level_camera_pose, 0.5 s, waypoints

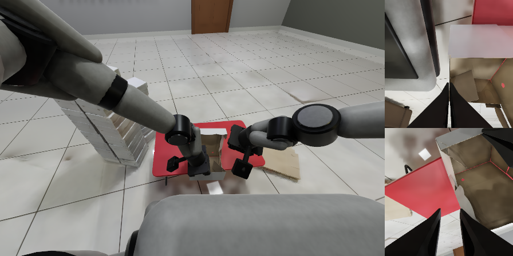R 149 384 288, -14 91 40, -93 -25 25, 28. L 48 468 235, 35 94 -2, -1 2 100, 1. Base. Camera 542, 0 71 70, 100 0 0
R537596322486591540407475525028 L512617309535594498499502600001 B500500500

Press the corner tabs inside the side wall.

R535597323491587549402483514030 L511617309535594499499502600000
